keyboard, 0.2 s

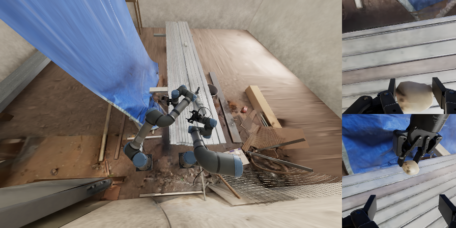R 224 954 563, -62 53 57, 45 -35 82, 82. L 93 1038 690, 7 100 3, 7 -4 100, 51. Camera 1564, 3 86 52, 100 -4 0

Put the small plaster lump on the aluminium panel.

R> r4 w24 e5 L> d18 r26 w5 i5 e11 l4 x40
